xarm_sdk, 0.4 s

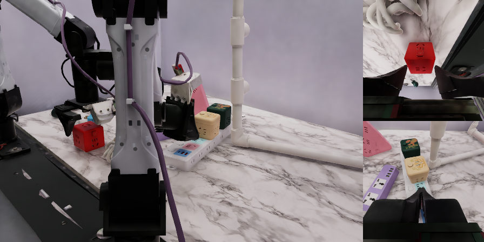R 338 -87 60, 95 1 -31, 2 -100 2, 0. L 165 159 48, 0 -2 -100, -100 -2 0, 80. Camera -208 -612 369, 65 68 -34, 73 -69 0
right.set_servo_cartesian([338.4, -86.7, 59.8, 176.5, -72.2, 4.5])
right.set_gripper_position(0)
left.set_servo_cartesian([165.1, 159.5, 47.7, 179.9, -1.0, -88.7])
left.set_gripper_position(780)

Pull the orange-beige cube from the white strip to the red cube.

right.set_servo_cartesian([336.6, -88.9, 46.6, 176.4, -72.1, 5.2])
left.set_servo_cartesian([172.2, 153.6, 93.3, 180.8, -6.8, -88.2])
left.set_gripper_position(781)
